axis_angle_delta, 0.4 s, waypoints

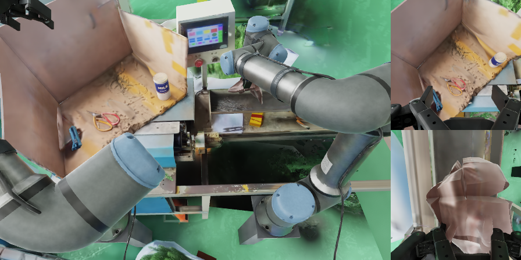R 555 -256 85, 0 0 -100, -100 0 0, 50. L 390 396 511, 48 -3 -87, -1 -100 2, 87. Camera -175 -26 860, 53 0 -85, -2 -100 -2

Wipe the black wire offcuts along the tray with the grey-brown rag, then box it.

right position: 0.1 -0.4 -0.3; rotation: 0.15 -0.17 0.97 0.1; gripper: 1.1
left position: 0.0 0.0 0.0; gripper: 8.8
